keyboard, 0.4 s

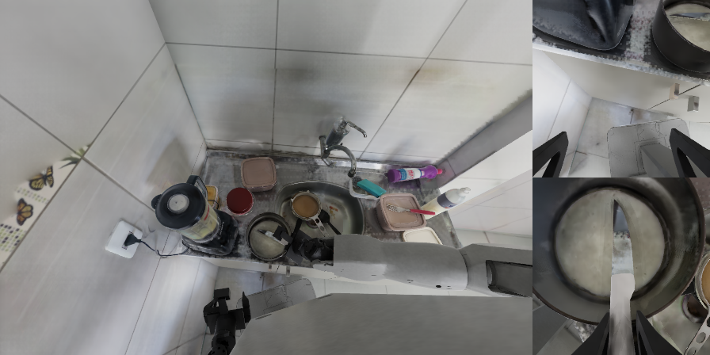R 84 810 162, -33 89 30, 52 -9 85, 23. L -125 778 -19, -8 76 64, 99 -1 13, 89. Base. Head -15 60. Camera 1035, 0 87 49, 100 0 0

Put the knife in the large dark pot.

R> r1 w9 x23
